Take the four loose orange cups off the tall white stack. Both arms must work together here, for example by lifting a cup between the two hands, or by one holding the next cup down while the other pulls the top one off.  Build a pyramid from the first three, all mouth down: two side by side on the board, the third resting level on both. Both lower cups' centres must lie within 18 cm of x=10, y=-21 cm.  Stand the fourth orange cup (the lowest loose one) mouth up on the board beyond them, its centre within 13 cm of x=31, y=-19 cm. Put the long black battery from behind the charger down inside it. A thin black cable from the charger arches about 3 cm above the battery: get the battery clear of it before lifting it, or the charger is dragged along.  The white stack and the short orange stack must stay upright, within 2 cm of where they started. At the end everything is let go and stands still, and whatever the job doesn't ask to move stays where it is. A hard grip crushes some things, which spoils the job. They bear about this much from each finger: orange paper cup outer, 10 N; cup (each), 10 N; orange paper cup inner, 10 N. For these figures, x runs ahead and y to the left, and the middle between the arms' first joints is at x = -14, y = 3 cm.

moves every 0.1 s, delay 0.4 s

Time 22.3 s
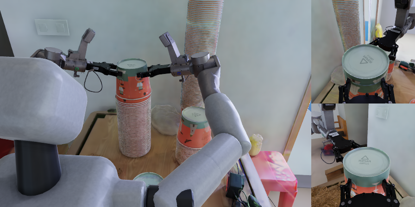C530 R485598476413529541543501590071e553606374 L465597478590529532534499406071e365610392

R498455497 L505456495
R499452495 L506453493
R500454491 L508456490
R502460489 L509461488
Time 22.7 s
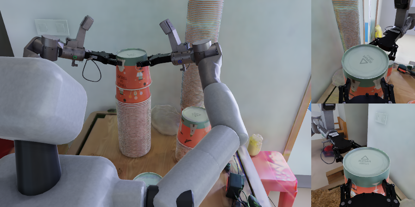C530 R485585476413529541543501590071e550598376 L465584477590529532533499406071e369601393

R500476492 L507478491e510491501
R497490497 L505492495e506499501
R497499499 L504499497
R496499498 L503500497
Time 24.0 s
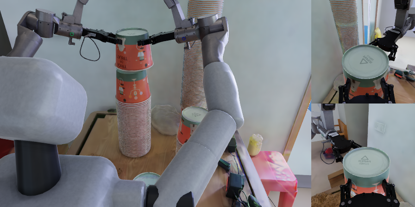C530 R488564473414529542543501590071e547587376 L467563474590529532534499406071e375590393

R513500469 L519501468500503500500
R514501467 L521502467500503501500
R514501468500500500500 L521502467500503501500e501504501
R514505469 L521506468500503501500e500504500
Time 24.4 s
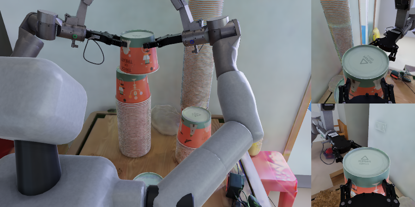C530 R494564461414528543545501589071e557592368 L473563463591529531533499406071e373594394

R515511469500500500500 L521513469500503503500
R516513470 L522515469499504503500
R516516472500501500500 L523517471499504503500
R515519473 L522520472499504503500e502504501
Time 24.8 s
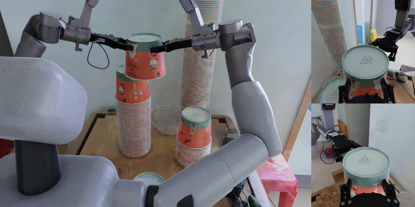C530 R501564450414528544546501589071e566596359 L480563452591529530531499405071e374598394

R516521473500501499500 L522522472498504503500e500501500
R515523474 L521524474499503505500
R515524475499501499500 L521524475499503505500
R515525476 L522526475499504504500
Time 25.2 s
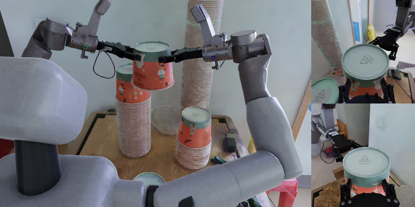C530 R508570439415528546548501588071e573601347 L488569441591533527529499404071e377602395

R508515484 L514516483499503502500e496494499
R507517485499500500500 L514518484499503503500e493489499
R509523481500500500500 L515523482500502505500
R513528478499501500500 L520528477499503505500
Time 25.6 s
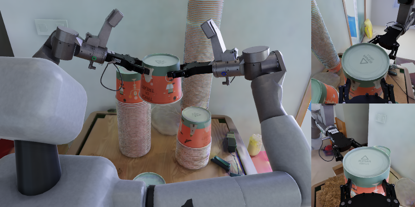C530 R516579430417529548550501587071e577604332 L495578433589538524526500404071e378603395

R507519485 L514518484499503503500e500492500
R507519486498500499500 L513519485498503503500e497487499
R509523482499500500500 L515523483499503504500
R512528479 L518528480499503505500
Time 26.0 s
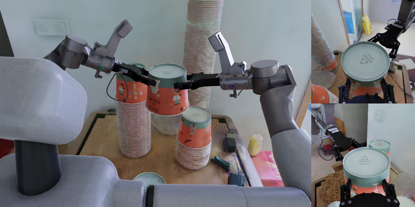C530 R521587424418529549552501586071e579604320 L501586427588543522524500403071e379602395

R507520486 L513518485499503503500
R507520487498500499500 L513519485499503503500e501486499
R509524483499501499500 L516524483499502504500e503483499
R511529480 L517529482500503506500
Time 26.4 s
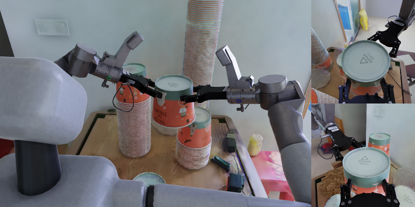C530 R527595418419529551554501584071e578602309 L506594422586548519522499402071e379600395

R506519487 L512518486499503504500
R506519487499500501500 L512518487499502503500
R508524484499501500500 L514524485499502504500e509492500
R511530481 L517531480498503505500e511490500
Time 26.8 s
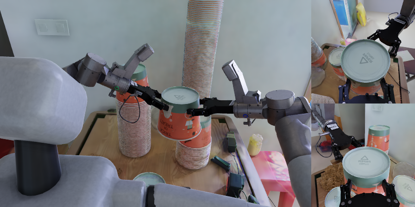C530 R532605413421531552555501583071e577600300 L511603417584552516520499402071e382598396

R505518487 L510518488499502503500
R505519488499500500500 L511518488499502503500
R508524485 L514524485499502503500
R510531482499501500500 L516530482499503504500e515498500
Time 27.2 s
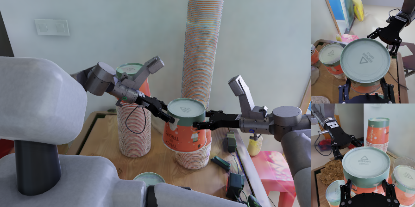C530 R536612409422531554557502582071e575598294 L515611413581556514518499402071e385597396

R505518488 L510518487499502502500e509492499
R504519489 L509518488499502503500
R506525486499500500500 L511524486499502504500
R508531483e496491495 L514530483499502504500
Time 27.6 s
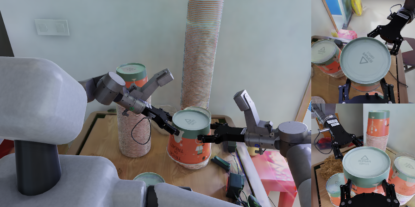C530 R541623403423532555558502581071e573596289 L521622408578562512516499401071e390596396

R507531484499501500500e498491498 L513531483499502504500
R506533484 L512532483499502504500
R506531485 L511529484499502504500
R504531487499500500500 L509530486498502503500
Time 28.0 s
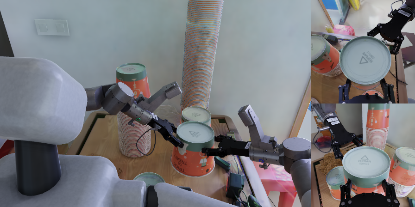C530 R544631399424533556559502580071e571595286 L524630404575565510514499401071e394595396

R502533488 L507532487499501503500
R500530489 L505529488499501503500
R498531490498500500500e504495511 L503529488499501503500
R496534491e506495515 L501532489499501503500
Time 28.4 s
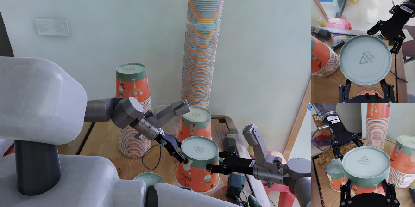C530 R549645392425533557561502579071e571592286 L528644398570571508512499401071e401599395

R496529491 L500527490
R495529492 L500527491498500502500
R495533493 L500531491499500502500
R495524495 L500523492e504519498
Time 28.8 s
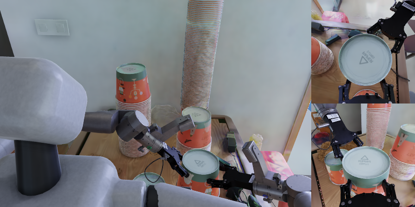C530 R550658389426534557562502579071e572592289 L529657394567574507511499401071e405604395

R496521496 L500520494499500501500e502520498
R497524497 L501523494
R496518497 L501517495
R497512498 L501512496
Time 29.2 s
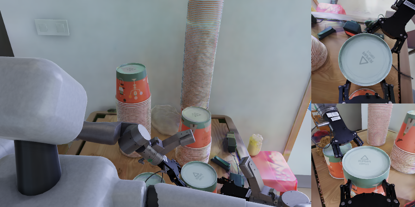C530 R549670386426535557562503578071e574594294 L528669392564577507511499401071e406609394

R498512500 L502511498
R502506496 L498503497
R506498493 L495493497e493507500
R508496494e499494500 L495490500e493507500
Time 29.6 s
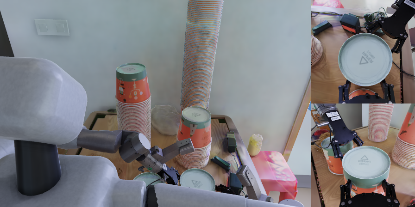C530 R548677385425535557562504579071e576596298 L528676391563577506511499401071e407614394

R512492495e498491497 L492487502
R514488491 L489482502
R512491494 L493487503
R507497499 L498496504
